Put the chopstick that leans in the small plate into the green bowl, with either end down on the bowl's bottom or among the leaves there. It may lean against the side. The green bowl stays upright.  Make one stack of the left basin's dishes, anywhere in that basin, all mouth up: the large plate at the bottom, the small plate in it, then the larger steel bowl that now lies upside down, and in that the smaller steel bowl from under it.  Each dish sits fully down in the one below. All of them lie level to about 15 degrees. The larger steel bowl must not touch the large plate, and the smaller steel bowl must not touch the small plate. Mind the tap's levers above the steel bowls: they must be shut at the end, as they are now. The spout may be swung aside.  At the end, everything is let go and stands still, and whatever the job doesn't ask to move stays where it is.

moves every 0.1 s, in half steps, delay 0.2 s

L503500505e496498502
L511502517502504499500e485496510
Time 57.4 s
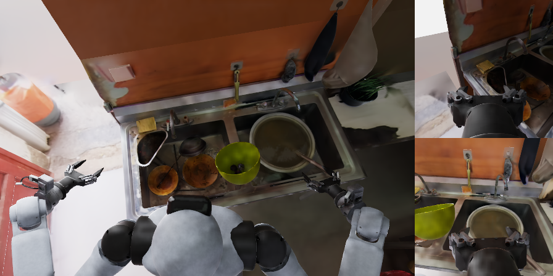C566 R607751327474557578594498534090e596721186 L380751330535556576591498460090e383718190

L526504534503508501500e470490524
L538508552503510501500e455484539
L555510566504514498500e442478553
L570516573504518498500e437474567
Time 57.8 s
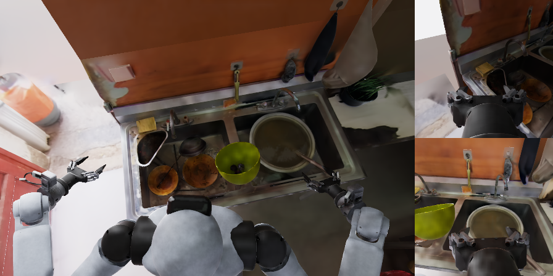C566 R607751327474557578594498534090e596721186 L384751337537554576590499456090e377716195

L580524579504518498500e433470581
L595530580502518495500e431466595
L609540577499516494500e433464610
L618550572497516495500e438462623
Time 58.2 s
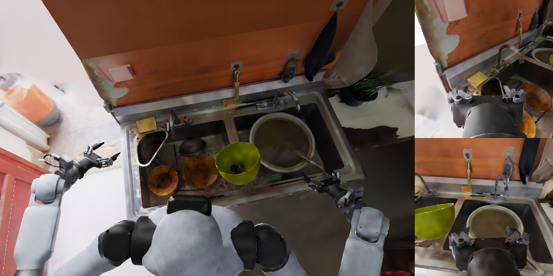C566 R607751327474557578594498534090e596721186 L400753354547550573584500445090e364710211

L626560563495516496500e447460639
L627572551491512496500e459460649
L628586537487510498500e472462657
L622600522485508502500e488464664
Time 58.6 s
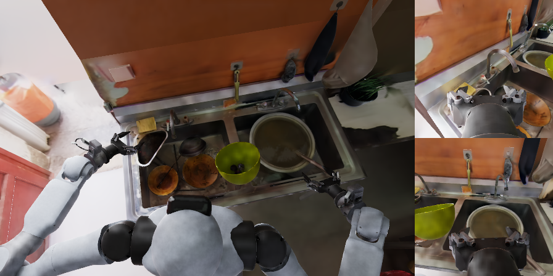C566 R607751327474557578594498534090e596721186 L421762368555549568579497439090e354703234

L613610506481504503500e504466665
L601616492482502508500e522472664
L581620478481500515500e537472658
L562622468482500517500e552478652
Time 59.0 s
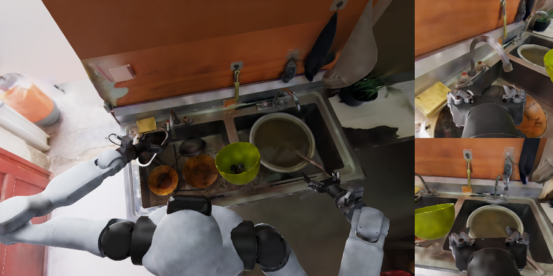C566 R607751327474557578594498534090e596721186 L446781373556556561577491437090e353696267

L546622459484500520500e562482642
L523618455484496525500e572488630
L508606452488496527500e578490617
L494592455490498528500e581494601
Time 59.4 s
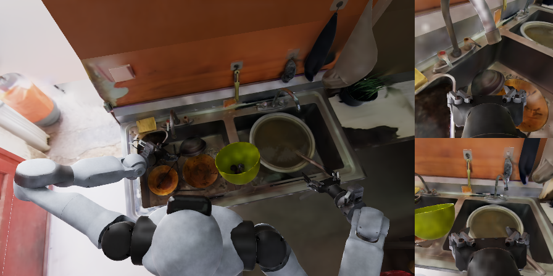C566 R607751327474557578594498534090e596721186 L458804368547569555580494440090e364691297

L484580459492498527500e579496584
L477566467496498525500e574500571
L475552471496500523500e566500557
L474538478497500520500e554500543
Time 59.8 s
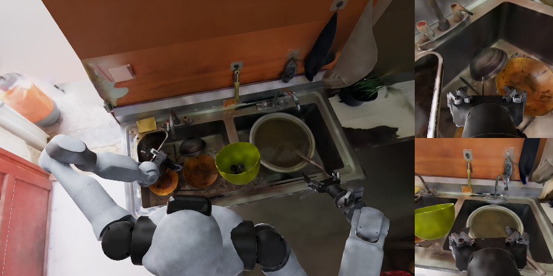C566 R607751327474557578594498534090e596721186 L457821361531579553582506442090e379690318

L479526487499500514500e540502531
L486516492500500509500e523502517
L493508495e511502508
L498504496
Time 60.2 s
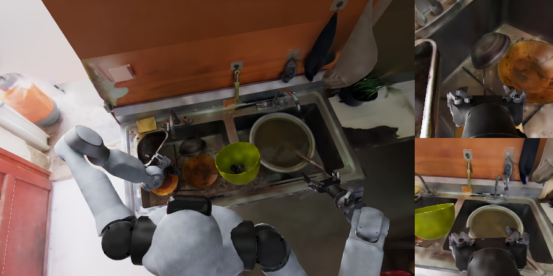C566 R607751327474557578594498534090e596721186 L453828357521583552580515443090e389690326

L498502496
L496502497
L496502497
L499502498
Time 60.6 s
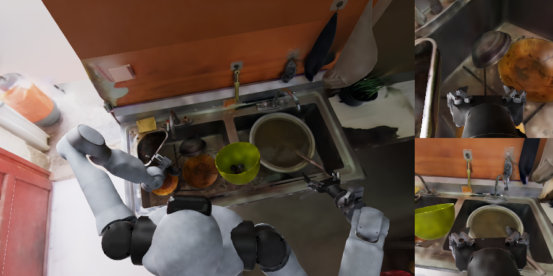C566 R607751327474557578594498534090e596721186 L452829357520583552580516443090e390690327

hold
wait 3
L502506504500500500460
L502512508500500500460
L503512510500500500460
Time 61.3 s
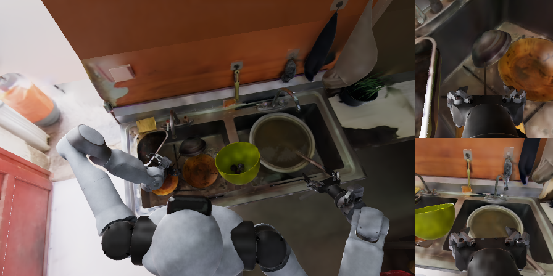C566 R607751327474557578594498534090e596721186 L452829357520583552580516443079e391691327

L506510511502500499470
L507510508502500499482
L504508507500500500492
L505506509
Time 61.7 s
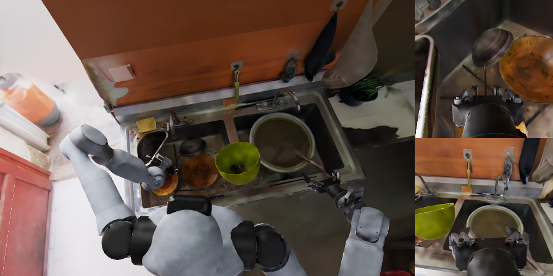C566 R607751327474557578594498534090e596721186 L452832358520583552580517443032e392692328

L505506509
L506508506
L504508507
L506506506
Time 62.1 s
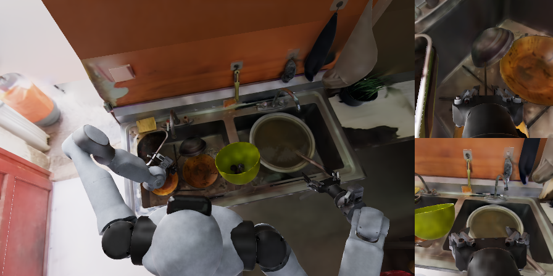C566 R607751327474557578594498534090e596721186 L452833359519583552580517443030e393694328

L504506507
L506506506
L504508507
L507508508
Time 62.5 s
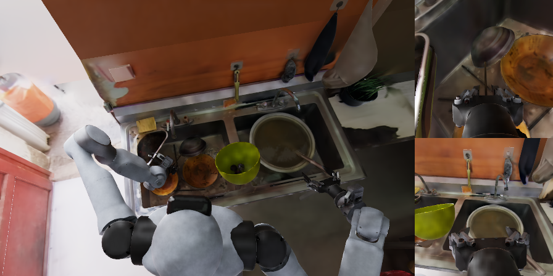C566 R607751327474557578594498534090e596721186 L453835360519583552580517443030e393695329

L504506507
L505502504
L504500503
L504498503
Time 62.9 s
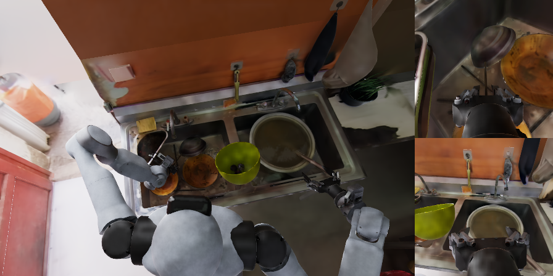C566 R607751327474557578594498534090e596721186 L453836361519583552580517443030e394696329

L504498503
L504498503
L504498503
hold
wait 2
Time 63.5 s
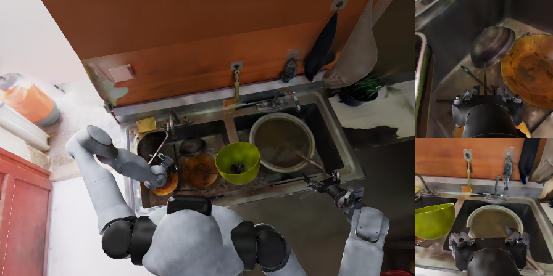C566 R607751327474557578594498534090e596721186 L453836361520583552580517443030e394696329

hold
L500500500500502500470
L500500500500502500470
L496500502500500500482
L496500502500500500495
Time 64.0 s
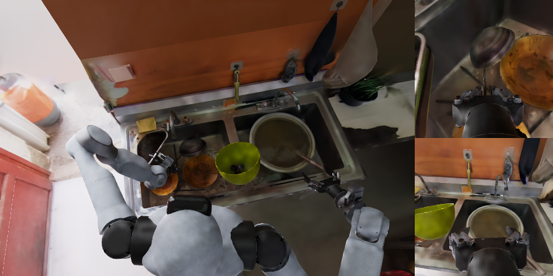C566 R607751327474557578594498534090e596721186 L454836361520583552580516442005e394696329

L497500499500500500495
L497502499500500500495
L501490497
L503478496
L506470494
L506470494
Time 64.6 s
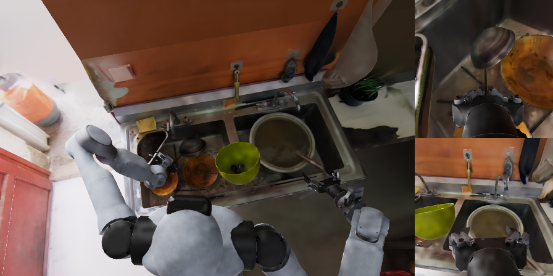C566 R607751327474557578594498534090e596721186 L454834361520583552580516442005e393694329

L505470493
L505470493
L505470493
L504480495
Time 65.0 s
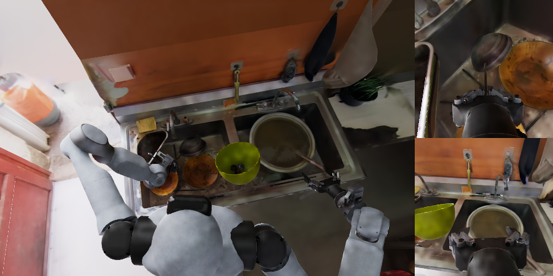C566 R607751327474557578594498534090e596721186 L455828360520583552580517442005e392690328

L503492496
hold
hold
hold
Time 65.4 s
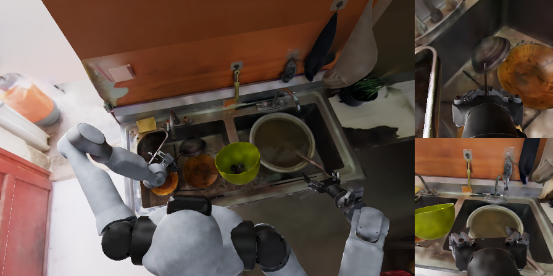C566 R607751327474557578594498534090e596721186 L455826360520583552580516442005e392688327

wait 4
L524486519503500494495e503498501
L589444563511500478495e512488505
L675378614520502457495e525476512
L741306646526506440495e534466516
L657364594517506461495e521478509
L665330583520508457495e525476509
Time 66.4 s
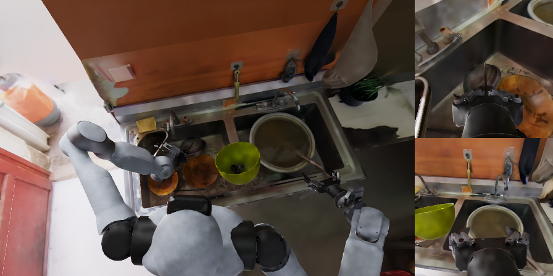C566 R607751327474557578594498534090e596721186 L485804377542569559582500443005e395685329

L713262579522510440495e534470511
L659308561522510458495e527476508
L624324534518510463495e522480506
L629310522514512458495e523478505
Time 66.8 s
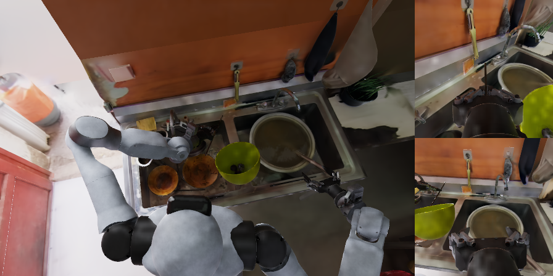C566 R607751327474557578594498534090e596721186 L515771390562546564577484438005e400680330

L612324516515512464495e521478505
L542424506508504486495e508492502
L508486502
L504498500
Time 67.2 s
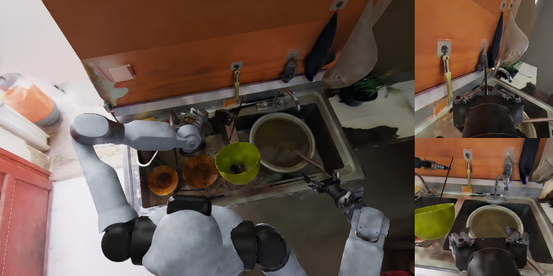C566 R607751327474557578594498534090e596721186 L536740394574524563567473431005e404676331

L504498498
L504498498
L504498498
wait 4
L529558461489506504495e525518516
L579660379469518510495e572550540
L588688349463522511495e585562542
